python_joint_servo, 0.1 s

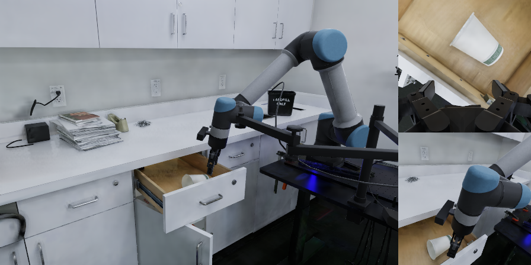R joints -118 -61 104 -139 -98 27, 200 599 -22, 18 4 -98, 56 -82 7, 85. Camera -559 1314 457, 73 -62 -30, -64 -76 1
arm.servo_j([-2.051, -1.071, 1.807, -2.429, -1.712, 0.475])
arm.gripper.move(0.085)

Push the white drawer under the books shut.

arm.servo_j([-2.011, -1.075, 1.821, -2.445, -1.752, 0.638])
